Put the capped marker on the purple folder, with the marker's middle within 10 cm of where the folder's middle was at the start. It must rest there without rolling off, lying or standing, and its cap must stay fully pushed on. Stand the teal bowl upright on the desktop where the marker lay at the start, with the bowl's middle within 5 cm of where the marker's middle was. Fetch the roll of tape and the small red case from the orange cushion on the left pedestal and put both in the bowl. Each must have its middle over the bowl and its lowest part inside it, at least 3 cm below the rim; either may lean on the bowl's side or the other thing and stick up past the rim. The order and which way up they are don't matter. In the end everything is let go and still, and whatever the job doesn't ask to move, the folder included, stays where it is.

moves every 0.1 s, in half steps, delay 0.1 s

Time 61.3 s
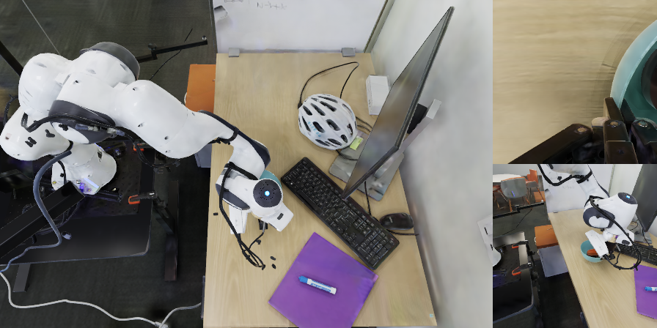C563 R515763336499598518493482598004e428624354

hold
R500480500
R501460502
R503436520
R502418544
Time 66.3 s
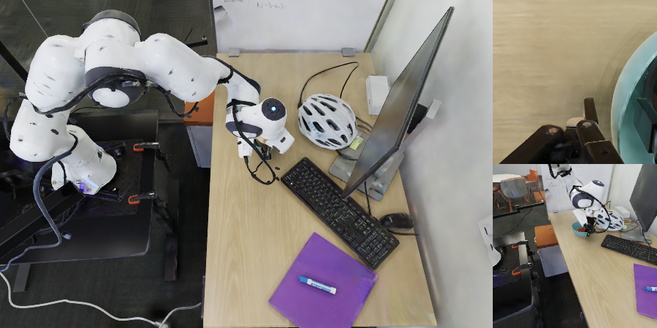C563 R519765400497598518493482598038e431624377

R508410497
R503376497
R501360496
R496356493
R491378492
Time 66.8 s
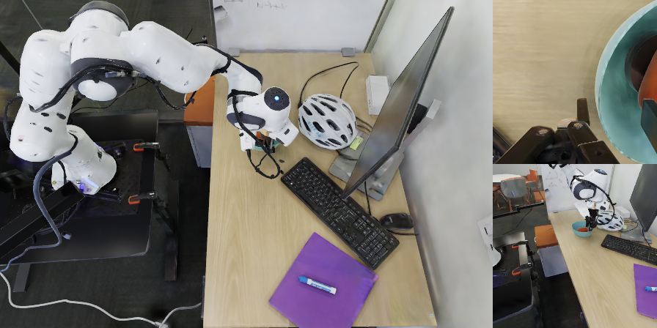C563 R522750400498598519491481598043e426619377

R488400489
R488428489498506501500
R488446489498506501500
R488460489498506501500
R489466491498506501500
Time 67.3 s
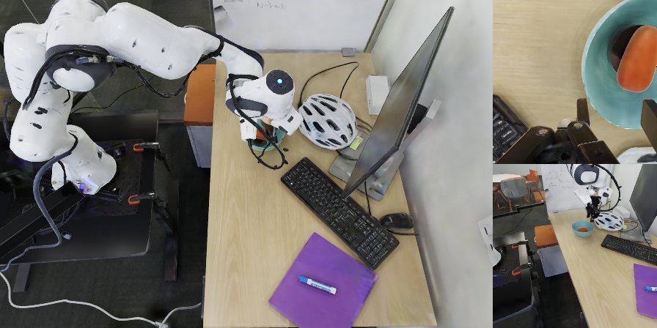C563 R522735399498598519490481598043e419612377

R491474492498506501500
R491478492498506501500
R492482494497508499500
R494486494497508499500
R494486494497508499500
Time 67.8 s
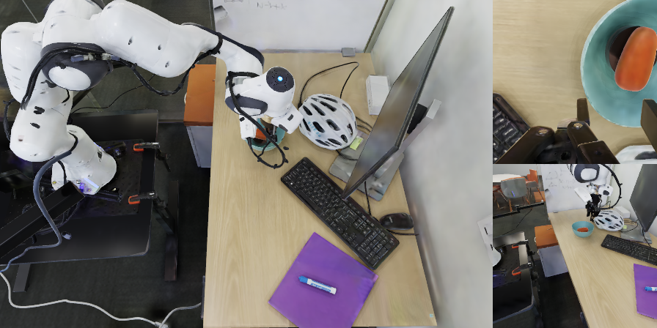C563 R521733399498598519490481598043e418611377

R494486494497506499500
R494488494
R494490496
R496496495
hold
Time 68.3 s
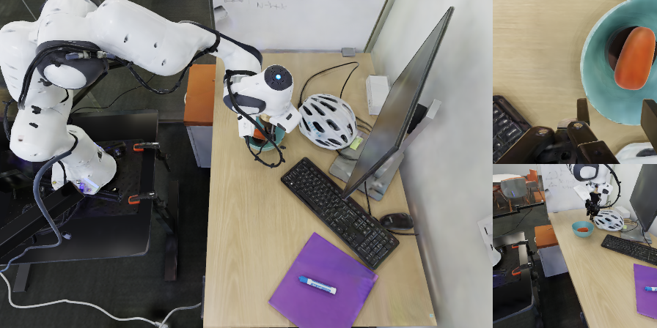C563 R520731398498598519493481598043e417610376

R503504497
R506504498
R506504498
R506504500
R506502500
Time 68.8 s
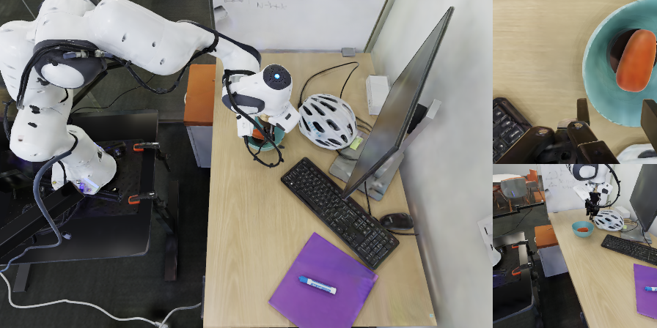C563 R520731398498598518493482598043e416609376

R507502502
R505504503
R505504503
R503504503
R503504501
R503504501
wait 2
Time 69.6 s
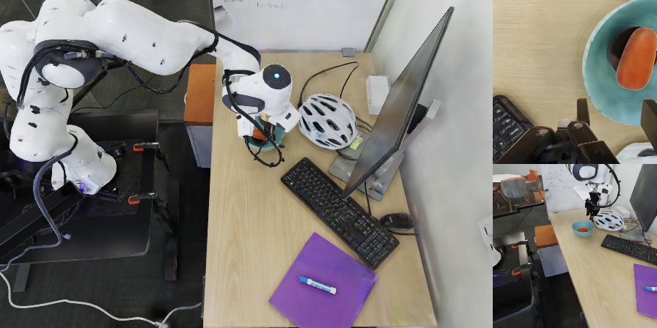C563 R520731398499598518493482598043e416609376

hold
hold
hold
hold
hold
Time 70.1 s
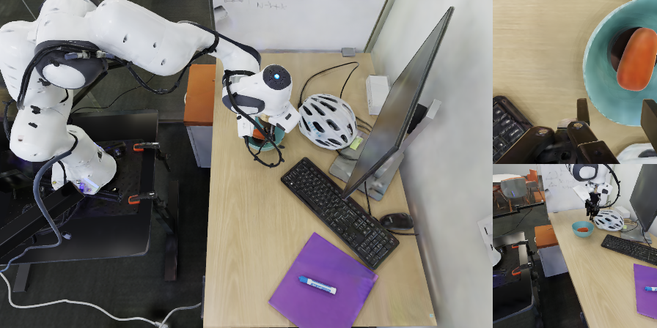C563 R520731398499598518493482598043e416609376

hold
hold
hold
hold
hold
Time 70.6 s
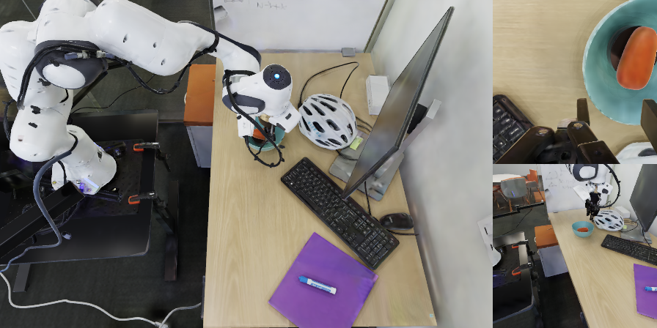C563 R521731398499598518493482598043e416609376

hold
hold
hold
hold
hold
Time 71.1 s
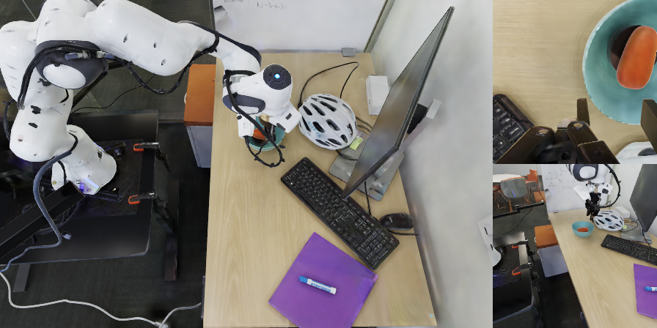C563 R521731398499598518493482598043e417609376

done
